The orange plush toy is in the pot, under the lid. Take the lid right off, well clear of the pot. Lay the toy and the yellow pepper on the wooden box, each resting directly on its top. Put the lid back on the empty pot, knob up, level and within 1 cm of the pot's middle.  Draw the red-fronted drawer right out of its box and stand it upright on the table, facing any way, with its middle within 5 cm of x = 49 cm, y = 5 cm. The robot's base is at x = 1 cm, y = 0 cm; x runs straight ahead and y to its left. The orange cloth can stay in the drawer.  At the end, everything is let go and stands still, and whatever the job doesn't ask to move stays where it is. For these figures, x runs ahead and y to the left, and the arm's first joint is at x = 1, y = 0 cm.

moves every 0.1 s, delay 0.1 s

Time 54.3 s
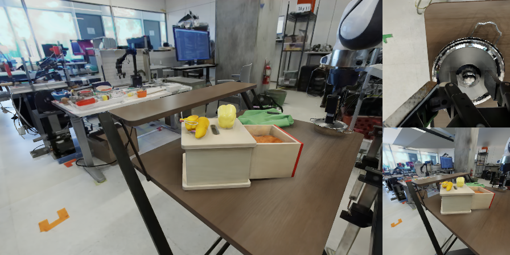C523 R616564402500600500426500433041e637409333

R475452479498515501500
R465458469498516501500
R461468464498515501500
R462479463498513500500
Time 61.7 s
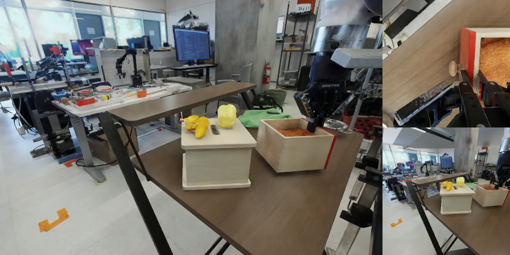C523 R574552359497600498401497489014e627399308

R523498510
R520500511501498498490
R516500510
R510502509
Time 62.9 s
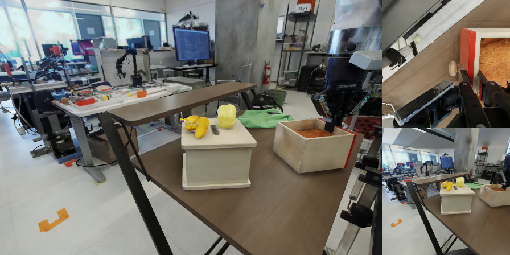C523 R586554361502600498401502488014e629397309

R494506510502499503490
R493506510503499503490
R493506510503499503490
R495506508
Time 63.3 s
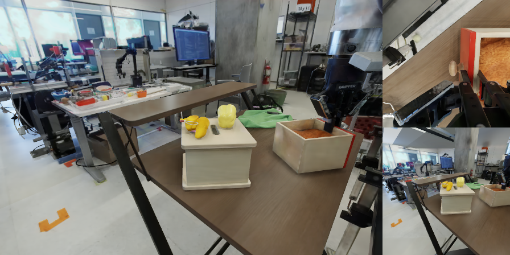C523 R585554361502600499401502488014e629398309

R496505505
R497503504
R496500503
R497499502
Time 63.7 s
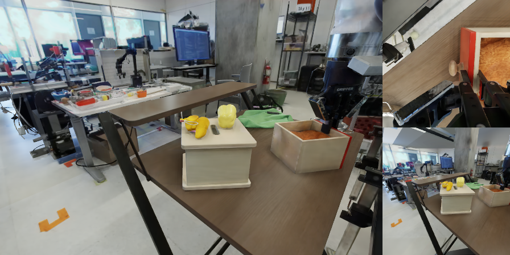C523 R585556363500600500401500488014e628399310

R497499501
hold
hold
hold
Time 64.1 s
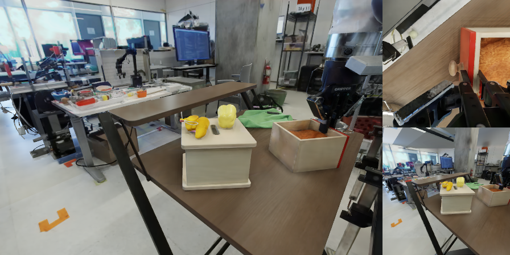C523 R584556363500600500401500487014e628399310

hold
hold
R501500499499500499526
R501500499499500499526
R501500499499500499526
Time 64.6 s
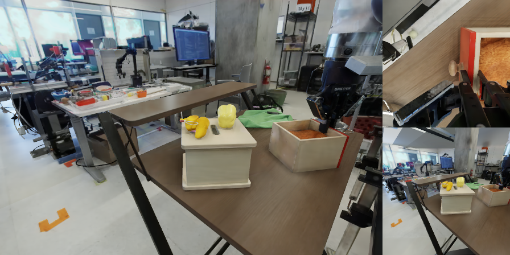C523 R584555363500600501401500487019e628399310

R502500498499500499517
R502501498499500499509
R502501498
hold
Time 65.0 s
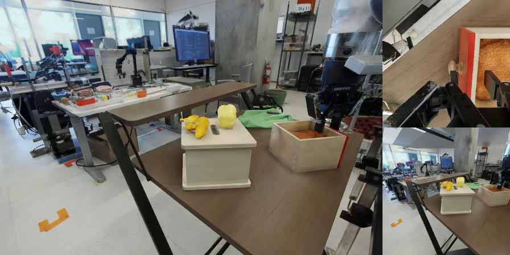C523 R584555363500600500401500487041e628399310

hold
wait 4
R502490499
R503481498499500499500
R504461497499500499540
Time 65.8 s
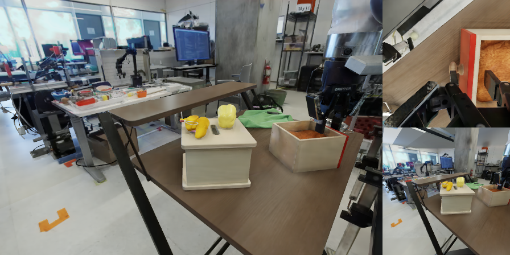C523 R584555363501600499401501487041e629398310

R504443496500500500540
R507431492501501501540
R511427486502501502537
R515438482502501502529
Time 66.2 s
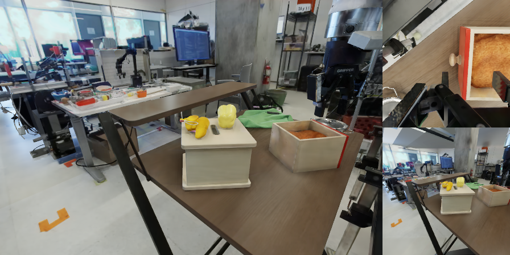C523 R584543364502600498401502487064e636394305

R517452479501501502520
R515471482501502501512
R512485486
R508494491
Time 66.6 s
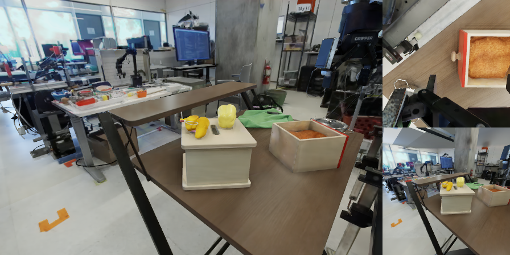C523 R586529361501600499401500487089e649388297

R506499493
R505499495
R505499496
R504498496
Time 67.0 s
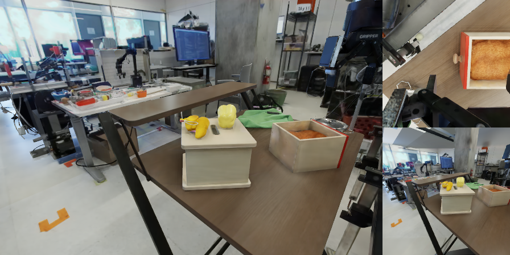C523 R588529359501600499401501488089e651388296

R502497497
R500497499
hold
hold
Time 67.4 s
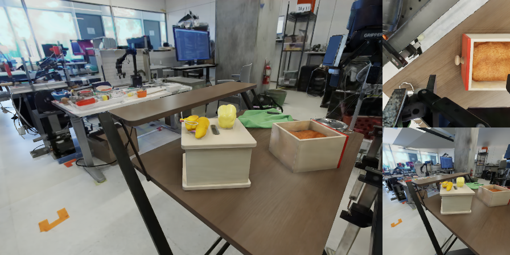C523 R588528358501600499401501488089e652387295

hold
R499502501
R499502501
R499502501
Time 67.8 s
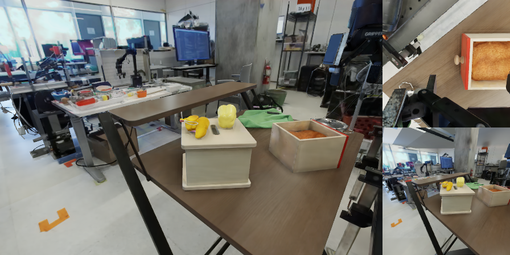C523 R588527358501600500401501488089e653387295

R499502501
R500502501
hold
hold
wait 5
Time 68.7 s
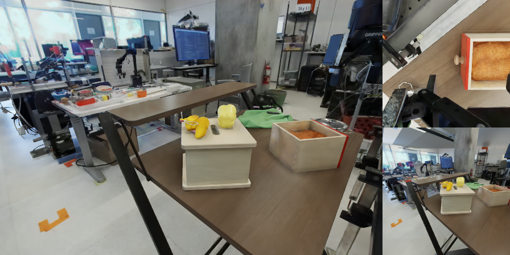C523 R588528358500600500401500488089e653387295

hold
hold
hold
hold
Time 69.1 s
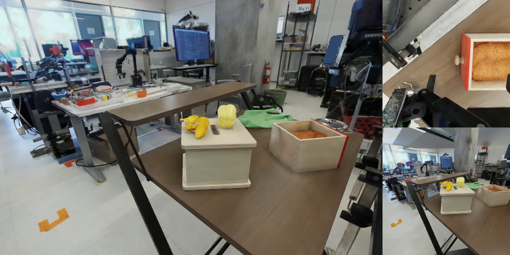C523 R588528358501600500401501488089e653387295

hold
hold
hold
hold
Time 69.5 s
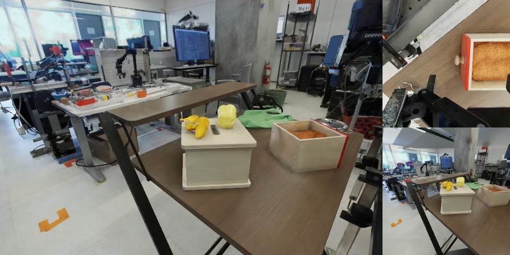C523 R588528358501600500401501488089e653387295

done
